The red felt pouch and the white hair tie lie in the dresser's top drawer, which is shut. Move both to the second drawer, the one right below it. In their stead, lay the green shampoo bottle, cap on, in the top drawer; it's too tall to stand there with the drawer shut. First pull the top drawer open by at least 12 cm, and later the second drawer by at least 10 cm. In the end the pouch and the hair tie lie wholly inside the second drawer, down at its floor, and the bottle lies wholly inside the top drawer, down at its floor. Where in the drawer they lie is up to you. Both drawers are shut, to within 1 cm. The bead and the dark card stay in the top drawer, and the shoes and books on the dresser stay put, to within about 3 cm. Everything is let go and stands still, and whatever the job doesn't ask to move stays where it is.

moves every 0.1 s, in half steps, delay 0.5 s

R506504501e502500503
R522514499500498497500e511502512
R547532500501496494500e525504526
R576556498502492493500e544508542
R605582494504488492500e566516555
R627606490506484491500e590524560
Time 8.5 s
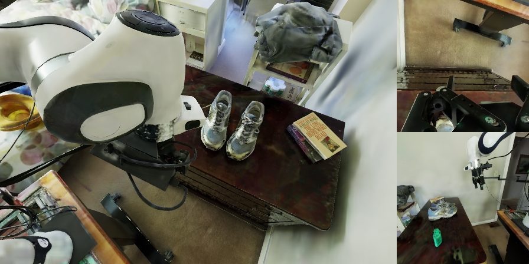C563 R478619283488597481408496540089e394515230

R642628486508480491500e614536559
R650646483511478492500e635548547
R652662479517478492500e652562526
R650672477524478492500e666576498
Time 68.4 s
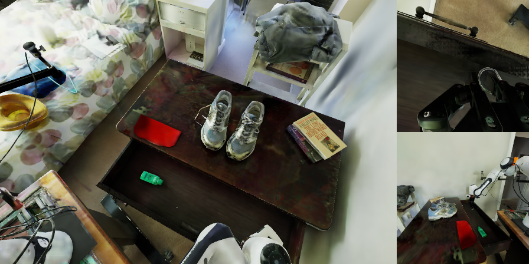C563 R544708232500600498401501513021e456571199

R499508506
R498510507
R496508505
R496508505
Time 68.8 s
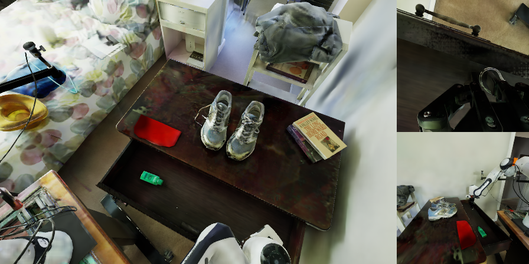C563 R545709232501600499401501513022e457572199

R495508504
R495508504
R495508504
R495508504
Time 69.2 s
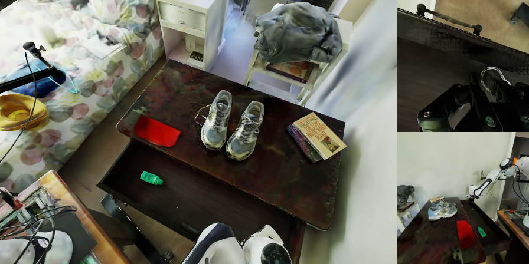C563 R545709232501600499401501514022e457572199

R495506504501500502478
R495502504501500502478
R494502502501500502481
R494502499501500502490
R493472498
R493446498
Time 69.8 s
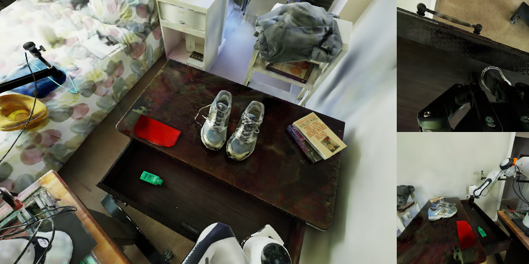C563 R545709232501600499401501514019e457572199

R493402498
R491362494
R487338510498504504497
R480330530495506506497
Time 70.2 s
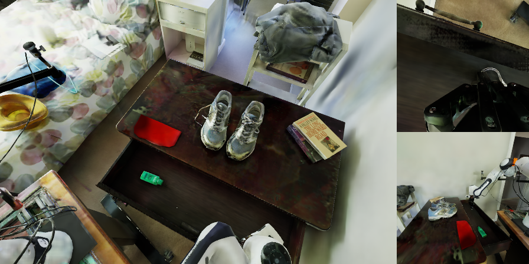C563 R545709233501600499401501514003e457572198

R475360554493508508497
R473392568493510508497
R475420574493514508497
R473446548493510508497
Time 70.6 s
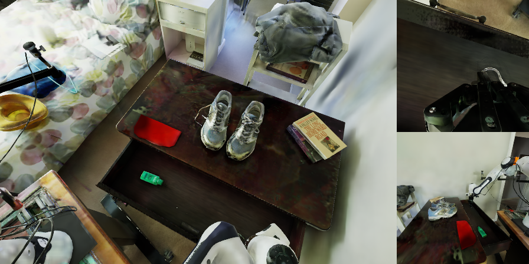C563 R549698235503600503401503516003e455568198

R480450547495512506497
R489444548495514506497
R495436561495516506497
R495442544494512505497
